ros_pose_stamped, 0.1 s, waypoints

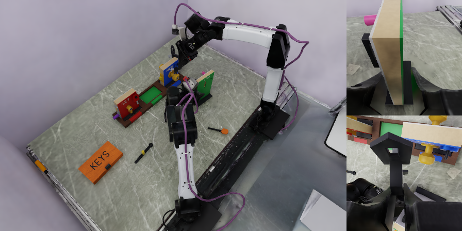R 431 -144 204, 54 40 -74, 17 -91 -37, 13. L 313 -161 86, -16 -99 -1, -99 16 0, 36. Camera -47 446 939, 36 -41 -84, -75 -67 0
right_pose: {position: {x: 0.4312, y: -0.1445, z: 0.2045}, orientation: {x: -0.932, y: -0.024, z: -0.296, w: 0.206}}
right_gripper: {position: 0.0129}
left_pose: {position: {x: 0.3128, y: -0.1611, z: 0.0856}, orientation: {x: 0.459, y: -0.540, z: 0.455, w: 0.539}}
left_gripper: {position: 0.0361}

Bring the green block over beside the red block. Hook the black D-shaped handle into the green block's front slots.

right_pose: {position: {x: 0.4318, y: -0.1444, z: 0.2048}, orientation: {x: -0.932, y: -0.027, z: -0.297, w: 0.206}}
right_gripper: {position: 0.0000}
left_pose: {position: {x: 0.3162, y: -0.1627, z: 0.0837}, orientation: {x: 0.466, y: -0.535, z: 0.461, w: 0.533}}
left_gripper: {position: 0.0358}
